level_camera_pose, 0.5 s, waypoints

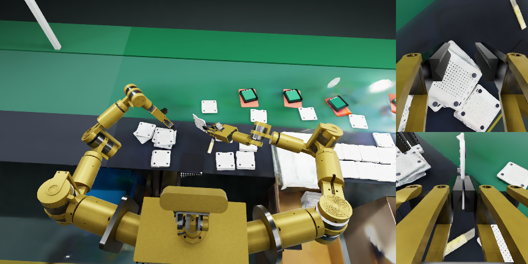R 68 1146 717, -56 59 59, 72 -1 69, 2. L -130 1168 729, 42 90 5, 64 -26 -72, 36. Camera 1277, 2 86 51, 100 -2 0
R517787429444559559572499569002 L467792432542590505564474428036

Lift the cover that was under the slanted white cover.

R531783433448554566525436572000 L468793432542590505564474427036
